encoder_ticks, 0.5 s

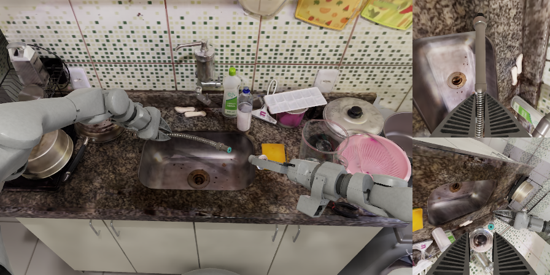R joints -13 -86 -96 -114 -75 4 -15, 519 -151 239, 56 69 -46, -34 70 63, 44. L joints -16 30 130 -54 142 5 28, 705 157 132, 38 -32 -87, 89 -12 43, 14. Camera -15 -29 1030, 62 4 -79, 3 -100 -3
1897,1068,953,745,1196,2091,1876,44,1871,2388,3531,1428,3660,2107,2363,14

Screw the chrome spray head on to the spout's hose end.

1778,1115,981,812,1021,1867,1781,0,1882,2381,3525,1456,3660,2130,2371,0
